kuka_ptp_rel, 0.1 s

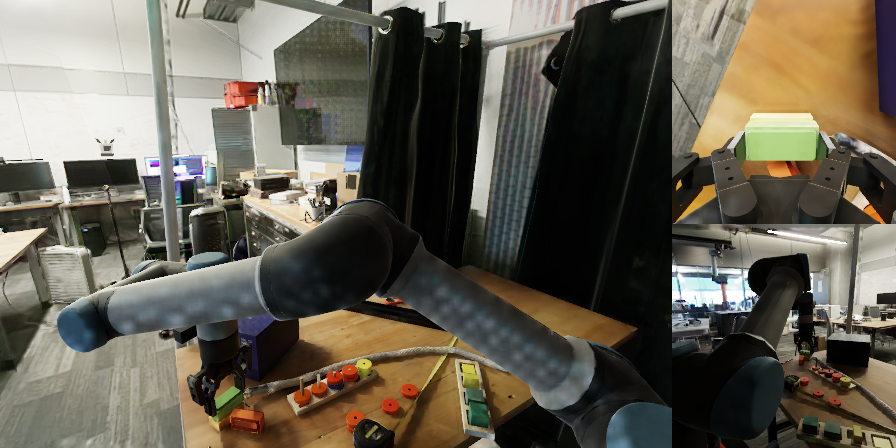R joints -330 -148 -47 106 -90 -162, 621 205 50, 0 1 -100, 21 -98 0, 60. Camera 54 429 552, 70 -67 -25, -70 -71 -2

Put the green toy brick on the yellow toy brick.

PTP_REL {A1 0.01, A2 -0.10, A3 -0.08, A4 0.19, A5 0.00, A6 0.01}
GRIP(20.3)
